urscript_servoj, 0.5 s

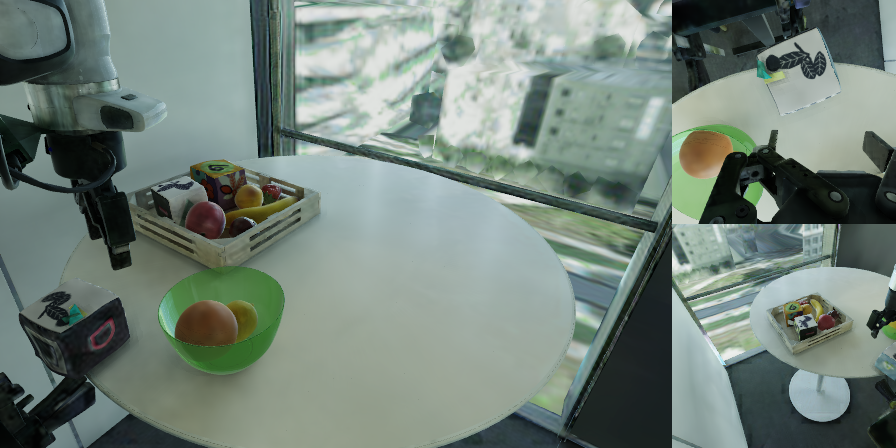R joints 28 -9 -17 -158 -4 147 30, 372 81 119, -5 0 -100, 23 97 -1, 88. Camera 153 -404 430, 73 47 -49, 56 -83 4
servoj([0.4928, -0.1524, -0.2929, -2.7549, -0.0745, 2.5608, 0.5303])
rq_move(0)

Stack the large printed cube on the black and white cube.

servoj([0.4769, -0.3509, -0.2997, -2.9343, -0.1948, 2.5894, 0.2965])
rq_move(1)
